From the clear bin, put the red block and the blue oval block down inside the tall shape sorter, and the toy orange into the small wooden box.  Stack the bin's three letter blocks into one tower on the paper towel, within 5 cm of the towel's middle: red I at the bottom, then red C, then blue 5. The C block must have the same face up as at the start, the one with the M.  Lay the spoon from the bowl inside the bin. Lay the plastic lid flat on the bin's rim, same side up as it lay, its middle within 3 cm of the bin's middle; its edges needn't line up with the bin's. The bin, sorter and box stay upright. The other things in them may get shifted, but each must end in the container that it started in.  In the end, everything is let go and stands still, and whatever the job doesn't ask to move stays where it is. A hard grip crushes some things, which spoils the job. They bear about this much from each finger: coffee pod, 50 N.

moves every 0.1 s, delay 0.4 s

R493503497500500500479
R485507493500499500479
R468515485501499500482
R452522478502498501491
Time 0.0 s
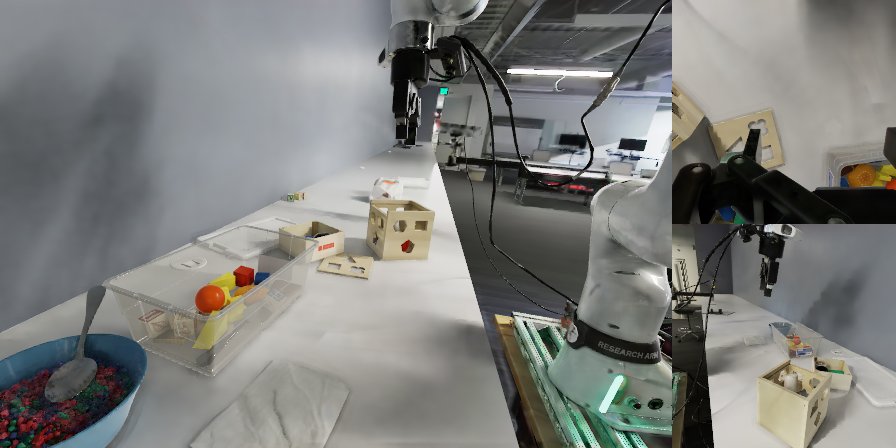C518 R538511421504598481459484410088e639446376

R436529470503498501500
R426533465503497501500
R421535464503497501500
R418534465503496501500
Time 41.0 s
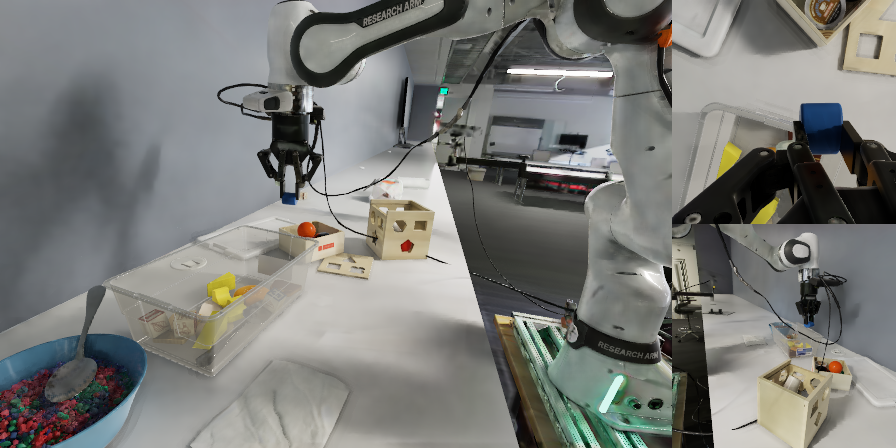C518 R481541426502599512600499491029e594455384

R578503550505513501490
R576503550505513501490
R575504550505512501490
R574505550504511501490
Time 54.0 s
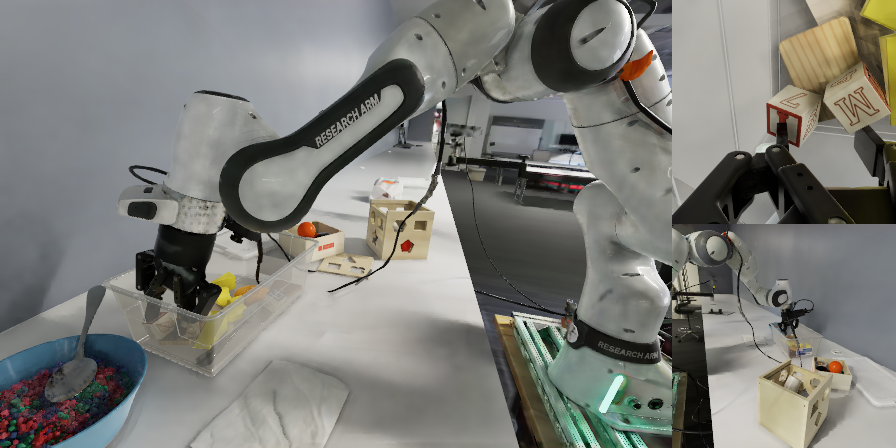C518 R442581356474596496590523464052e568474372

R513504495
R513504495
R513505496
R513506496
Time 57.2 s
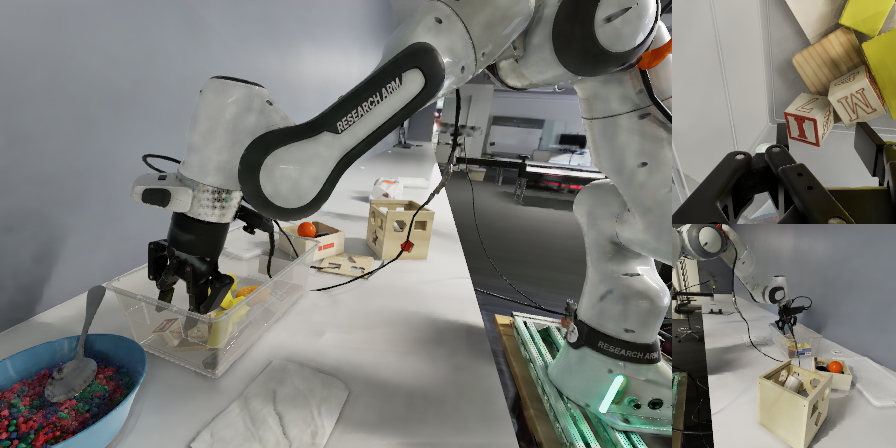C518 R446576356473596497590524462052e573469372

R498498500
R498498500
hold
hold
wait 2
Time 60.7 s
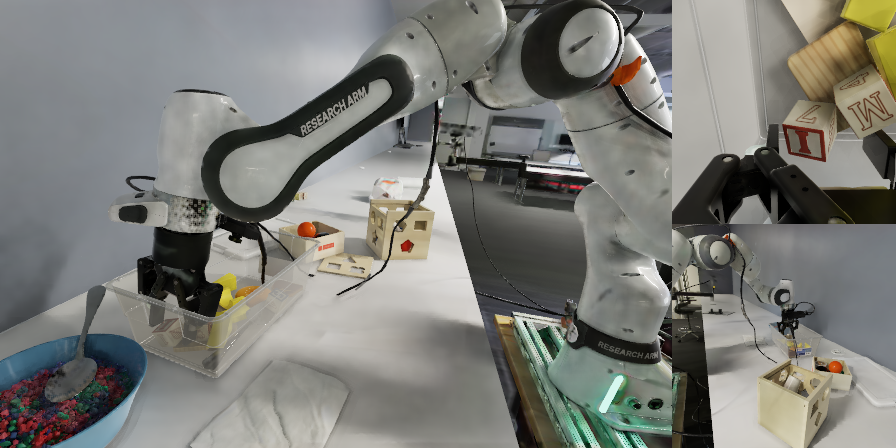C518 R445583355485599493591511461064e566477373

hold
R502498501
R502499501
R502499501
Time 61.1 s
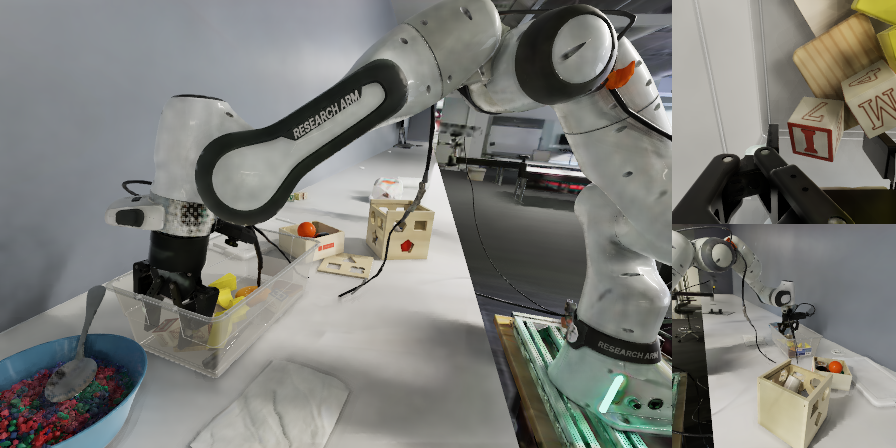C518 R443584354485598492592511462064e565478373

R503499501
R503499500
R503499500
R503499500
R503499500
R503499501
R502499501
R502499501
R502499500
hold
R501499500501500500460
R501499500501500500460
R501499500501500500460
R501500500500500500460
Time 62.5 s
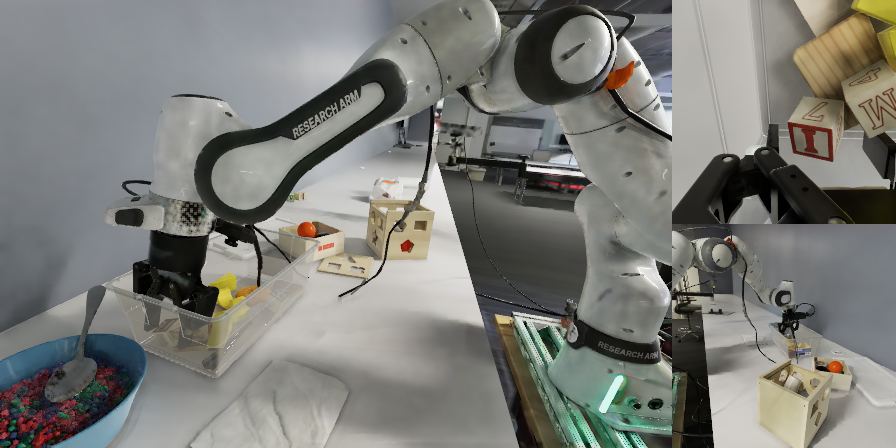C518 R443584354485599491592510462064e564478373

R501500500500500500460
R501501500500500500465
R502504501501501500468
R501505501501501500468
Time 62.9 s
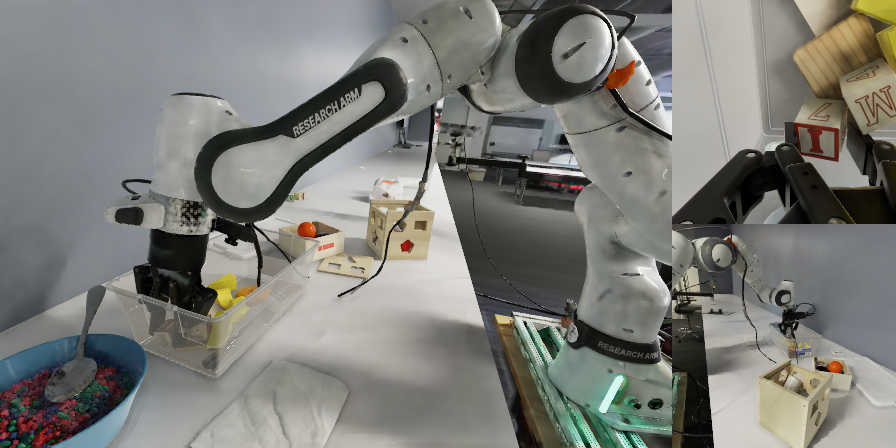C518 R443584354485599492592510462038e565478373

R501505501501501500468
R501504501
R501504501
R501504501
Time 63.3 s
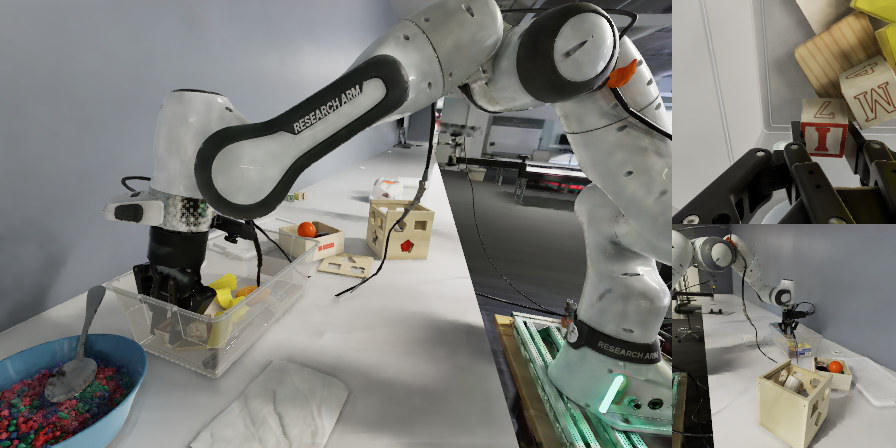C518 R443583354485599491592511462032e565477373

R501504501
R501504501
R501504501
R501504501
R501504501
R501496502
R501487503
R504466504500500501490
R508446505499500502490
R518428500497500503490
R529418495496499504470
R545425482495499504470
R557435471494498505470
R569454459493497505490
R575467453493497507490
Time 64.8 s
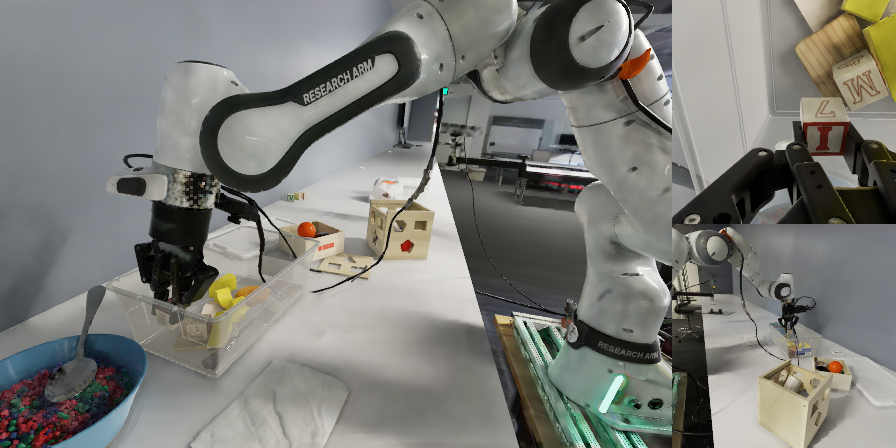C518 R445572355483598491591512461030e570472373

R576484452493497508490
R575496453494498508490
R567513459495498508490
R558526464495499509490
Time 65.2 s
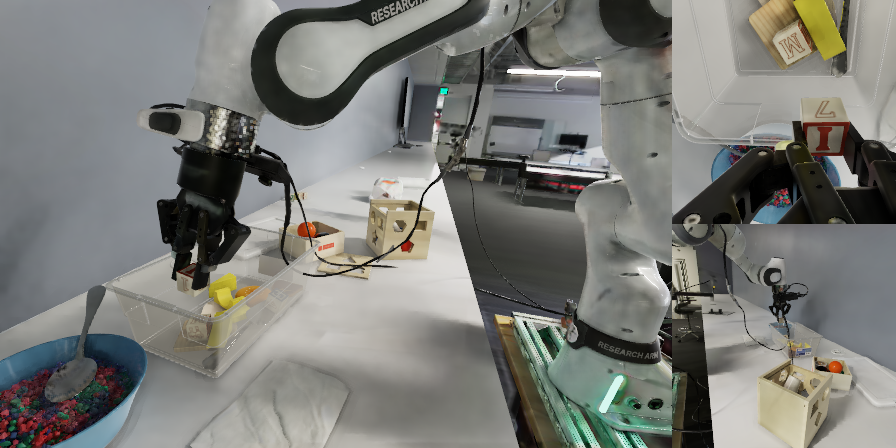C518 R459554345480597486591513462030e585459372

R542539474495499508490
R528547482496499508490
R513544491497499507490
R501538495497499506490
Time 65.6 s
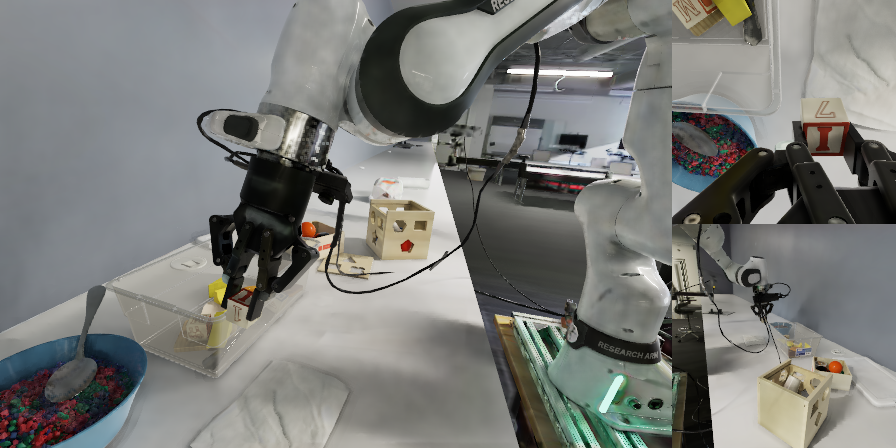C518 R480556330476595479592515463030e601451370

R492526495498499505490
R487517494498499504490
R485506493498499504490
R485498493498499504490
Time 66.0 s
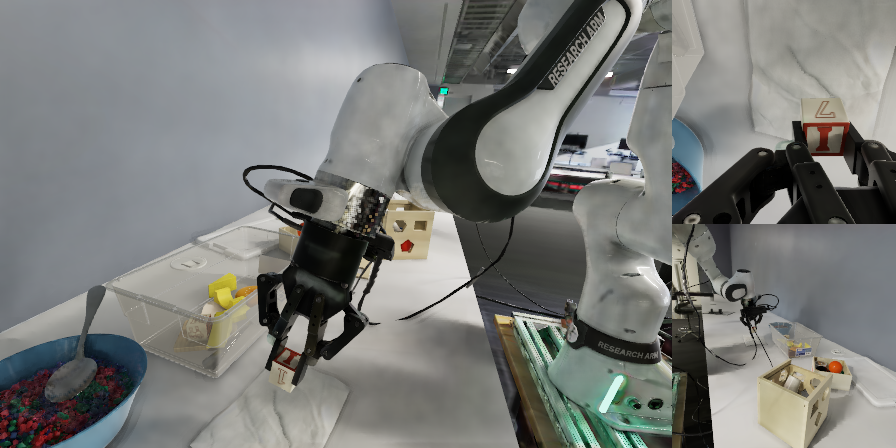C518 R492572325472593476591517462030e604450368

R485493493498499504490
R485491493498499504490
R485491493498499504490
R485491493498499503490
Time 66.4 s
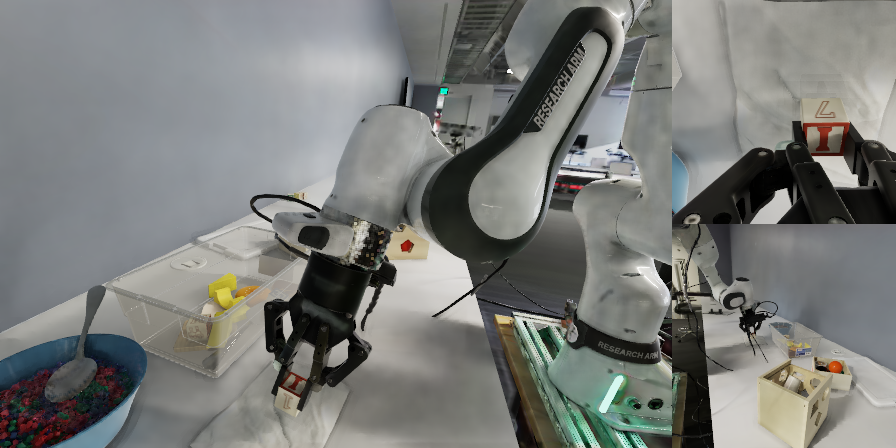C518 R494580326472593476591518462030e600452368

R487493494499499503490
R489495496
R492498498
R496501499
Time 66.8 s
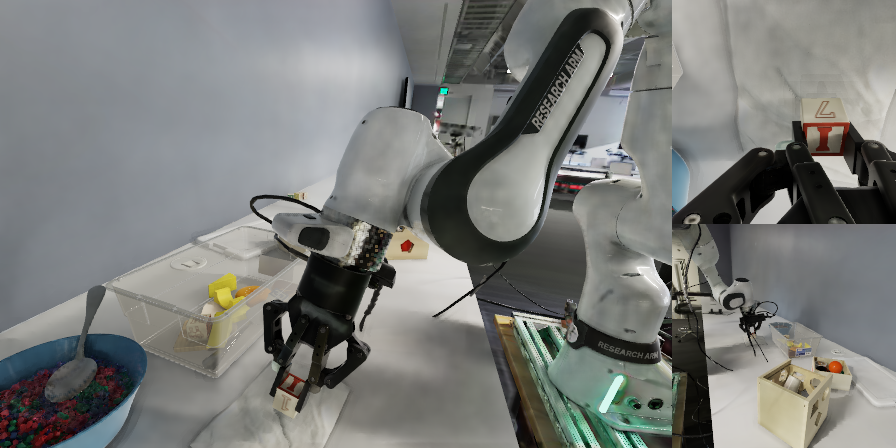C518 R493579325471592475591519462030e599452368

R498502500
hold
hold
hold
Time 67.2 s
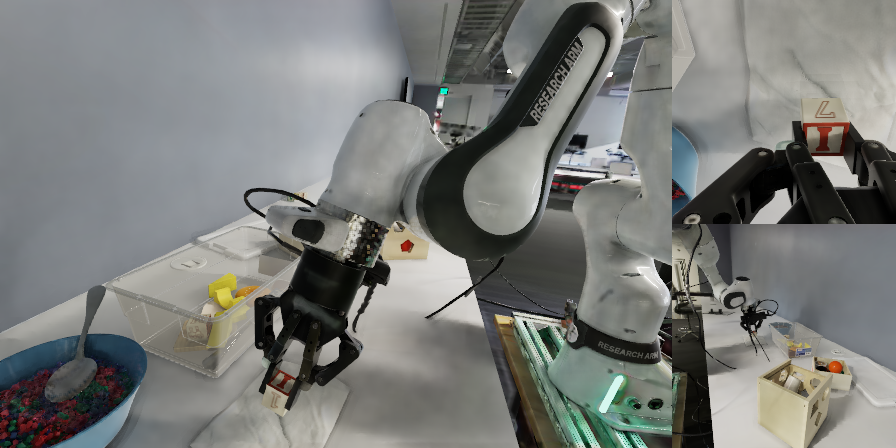C518 R490577324469591474591521463030e599452368

hold
hold
hold
hold
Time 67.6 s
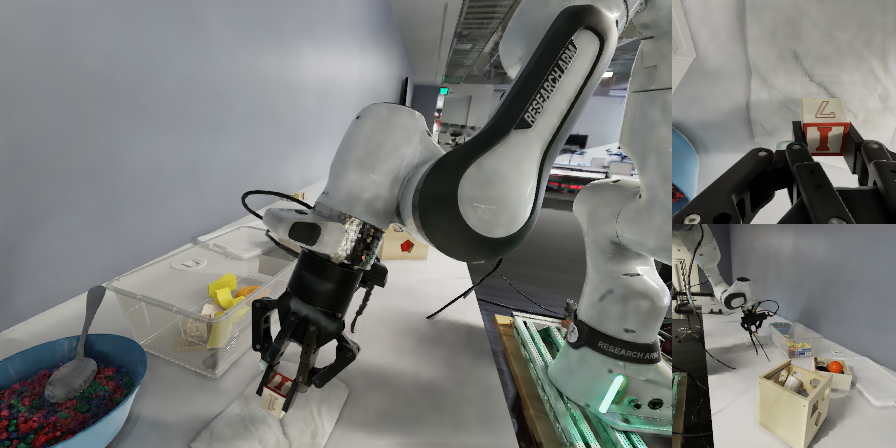C518 R490578324469591474591520463030e598453368

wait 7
R502492502500499495490
R503484503500497491490
R503493503500496486490
R503504504500495483490
R502515503500496485490
R500523501500497487490
R498524499500498491490
R498521498500499494490
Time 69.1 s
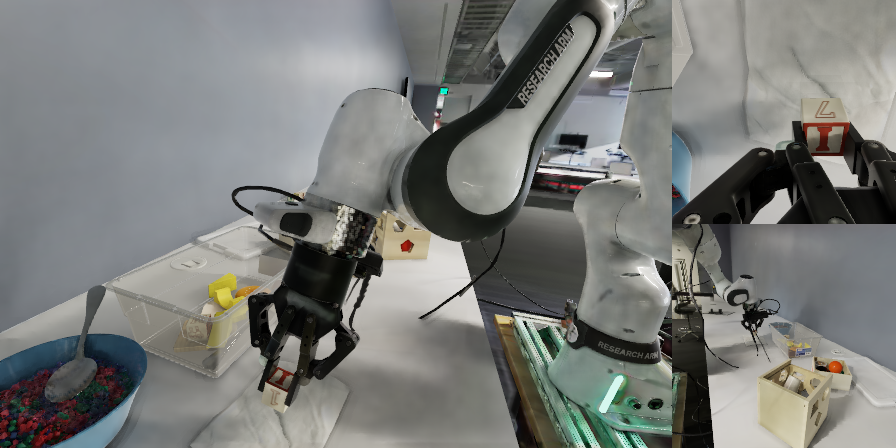C518 R490576324477594473593514466030e598452368

R498515498500499496490
R498509499500499497490
R498505499
R498503499
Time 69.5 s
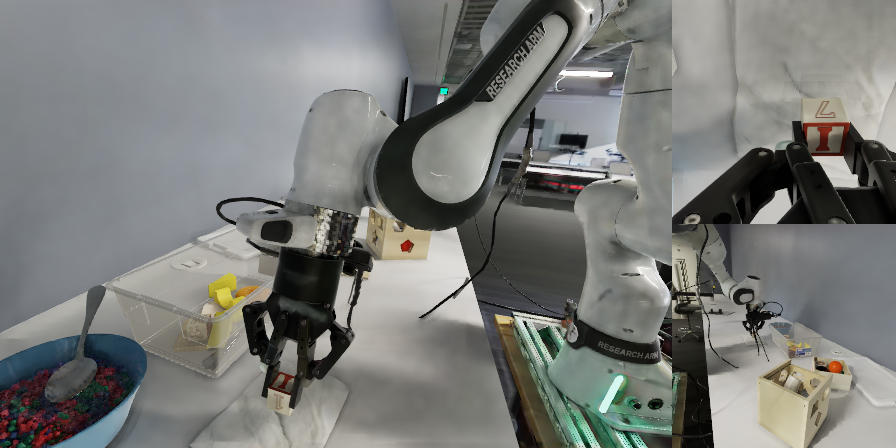C518 R491580325487595473595505469030e595454369

R499503499
R500504500
R500504500
R500503500
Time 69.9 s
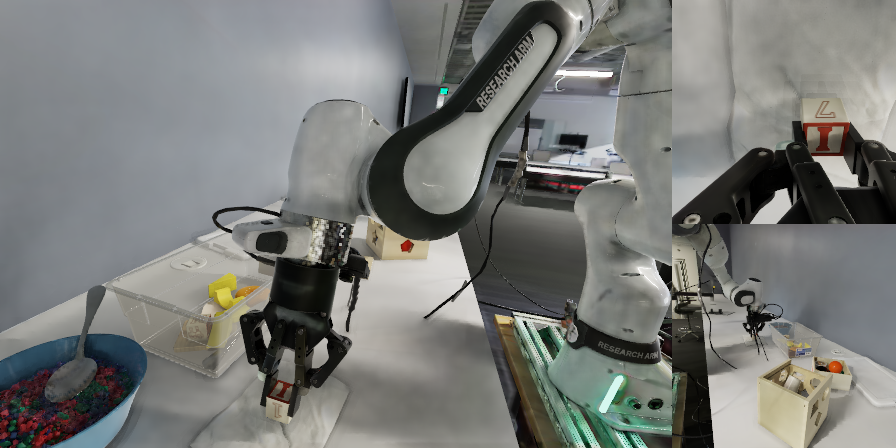C518 R491582325488596473595504469030e593455369

R499502499
R500501498
R500500498
hold
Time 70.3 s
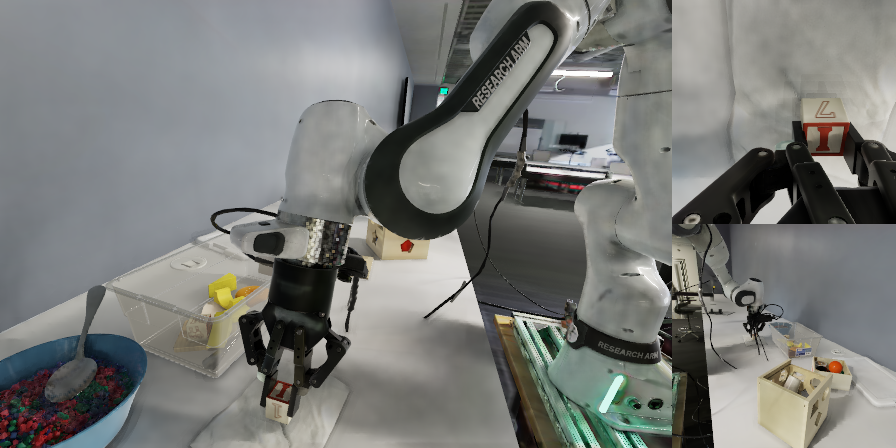C518 R491582325489596473595502469030e592455369

hold
hold
hold
hold
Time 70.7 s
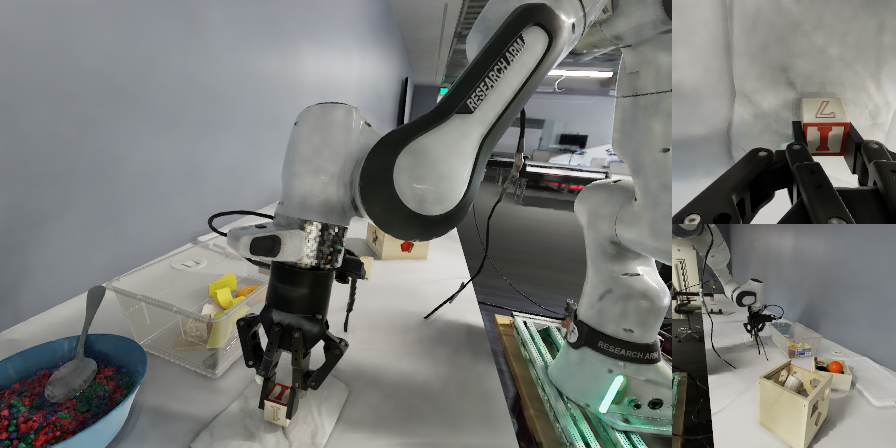C518 R491583325490596473595502470030e591456369

R501499501500500500516
R501499500500500500516
R501499500500500500516
R501499500500500500509
hold
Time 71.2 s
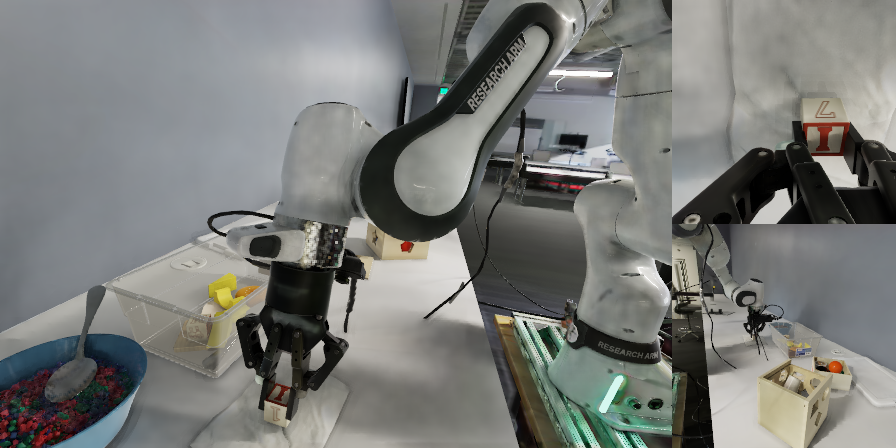C518 R490583325490596473595502470030e591456369

hold
hold
hold
hold
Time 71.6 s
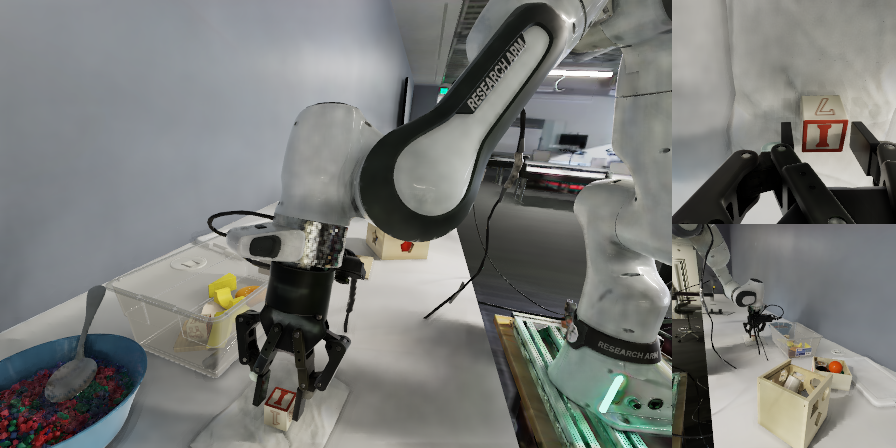C518 R491583325490596473595502470046e592456369

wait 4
R501489501
R501480502
R500458507501507499500
R498439512501514498500
R488426523503526496500
R480422532504534495500
R465439542505541495500
R452459547505544494500
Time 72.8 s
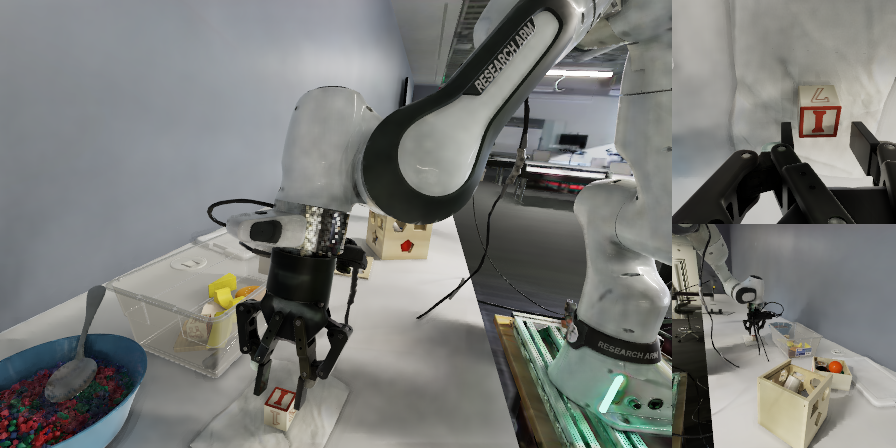C518 R491577325490596474595501468046e595454369

R438487552505547493500
R426507554504549492500
R421526550504546492500
R420537545503541493500
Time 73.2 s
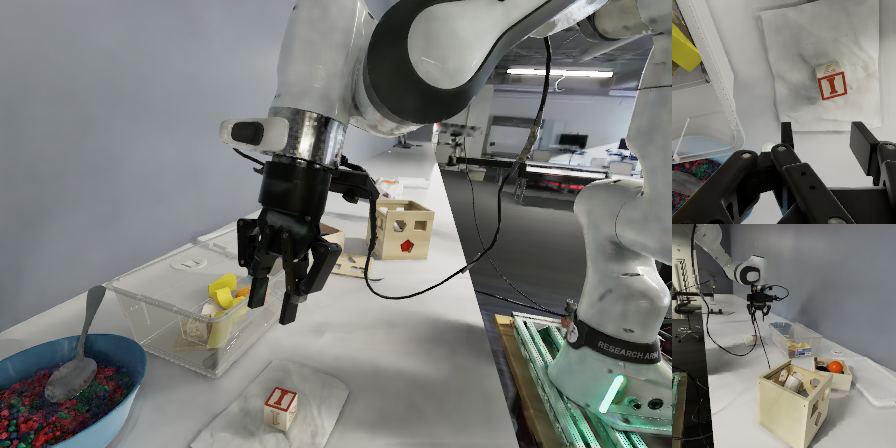C518 R485554335486597481580500440046e603451371

R433545532502532494500
R447549521502524496500
R465542509501515497500
R477534501501509498500
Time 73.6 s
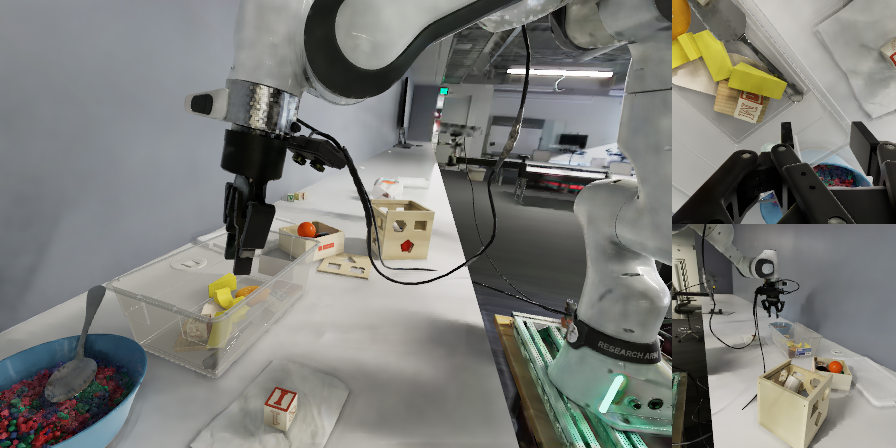C518 R469550352486599493545500411046e593455372

R485521497501506500500
R489512497501504500500
R491507497501503501500
R491506498
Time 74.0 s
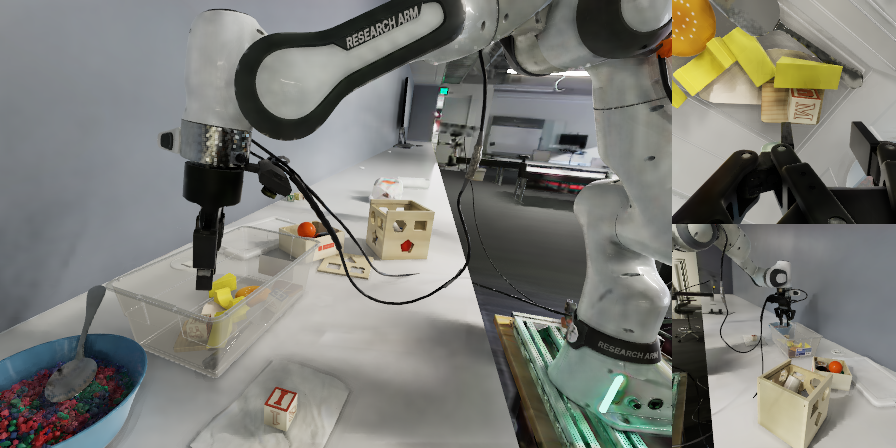C518 R456562359490599497525499403046e579464373

R492507499
R493508500
R493508499
R494507499
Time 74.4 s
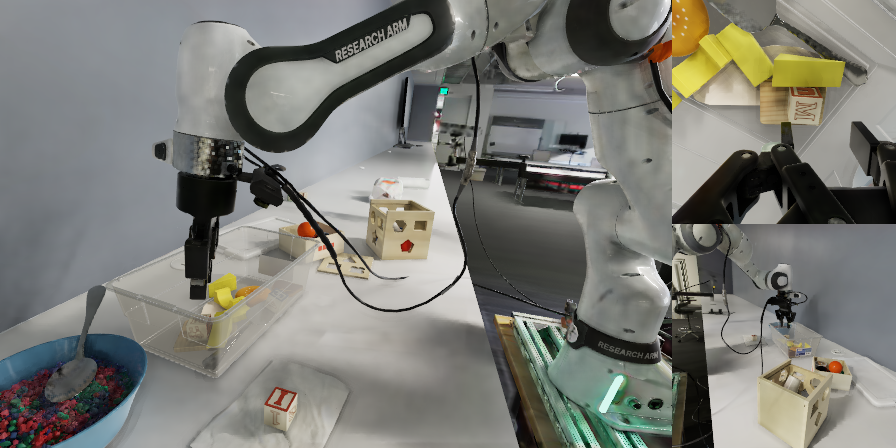C518 R455564359490599497522499403046e576466372

R495504499
R496501500
R498499500
R500498500
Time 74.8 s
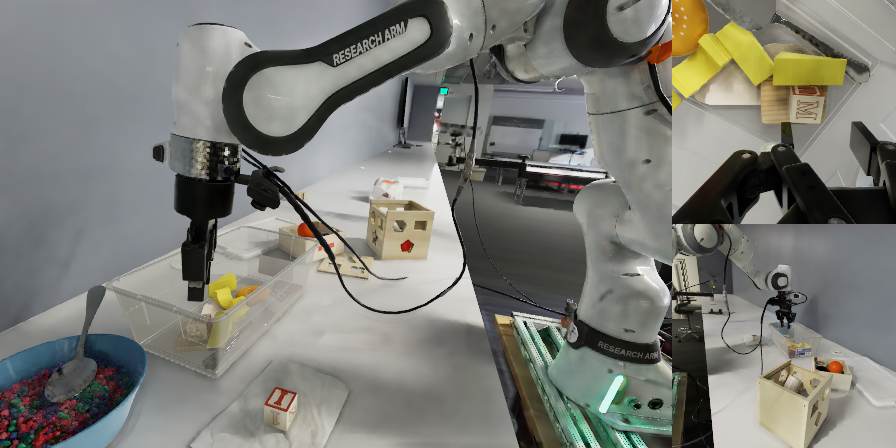C518 R454566359490600498521500402046e575467372

hold
hold
R502499500
R502499500
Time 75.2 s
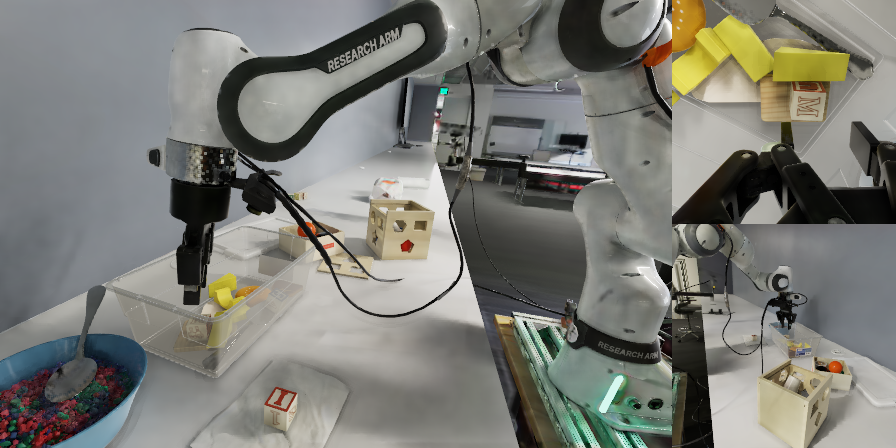C518 R453567359490599498520500402046e574468372

R502499500
R502499500
R502499500
R502499500
R502499500
R502499500
R502499500
R502499500
R502500500
R502500500
R502501500
R502501500
R502500500
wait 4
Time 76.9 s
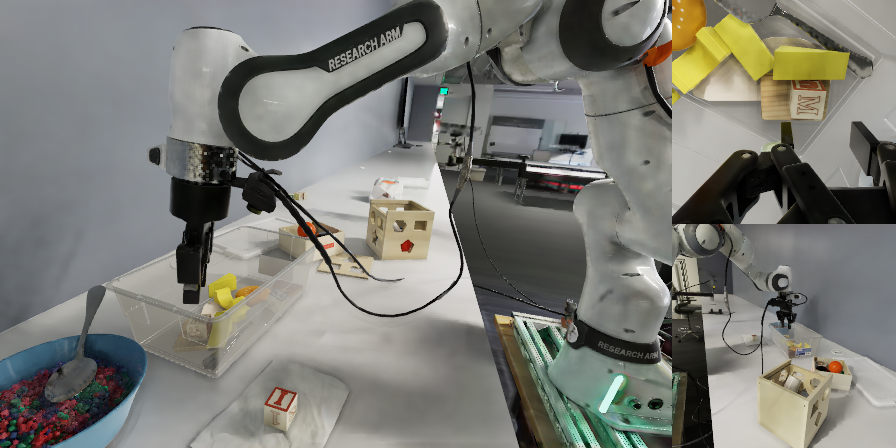C518 R453566359490599498520500402046e574468372

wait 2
R498506502500501499500
R497512504500502498500
R497525504500504497500
R496537504500506496500
R495541502500505497500
R494541501500504498500
